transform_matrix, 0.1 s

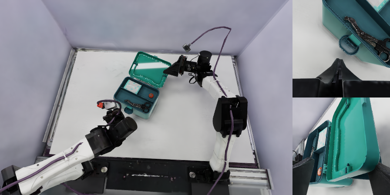R 516 -80 174, 24 97 -11, 65 -24 -72, 83. L 247 140 170, 82 13 -56, 31 -92 24, 0. Camera 49 10 866, 39 2 -92, 5 -100 0
right matrix: 0.723 0.649 0.236 0.516 -0.099 -0.241 0.966 -0.080 0.683 -0.722 -0.110 0.174; gripper: 0.083
left matrix: 0.486 0.315 0.815 0.247 0.375 -0.918 0.131 0.140 0.789 0.242 -0.564 0.170; gripper: 0.000

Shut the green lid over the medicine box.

right matrix: 0.428 0.903 0.043 0.466 0.041 -0.067 0.997 -0.070 0.903 -0.425 -0.066 0.244; gripper: 0.082
left matrix: 0.486 0.315 0.815 0.247 0.376 -0.917 0.131 0.140 0.789 0.243 -0.564 0.170
